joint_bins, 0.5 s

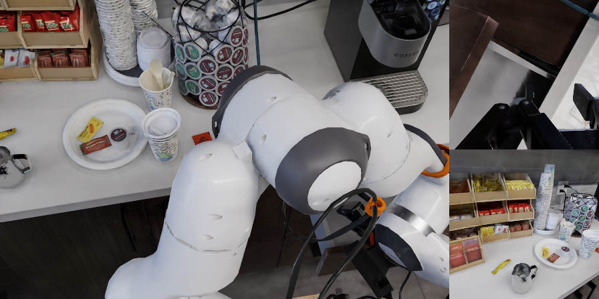R joints -35 24 -40 -137 76 114 -82, 255 -378 52, 67 26 -70, 52 50 69, 48. Camera -212 -27 1107, 55 -8 -83, -14 -99 0

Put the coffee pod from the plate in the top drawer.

157 85 137 105 104 168 139 198
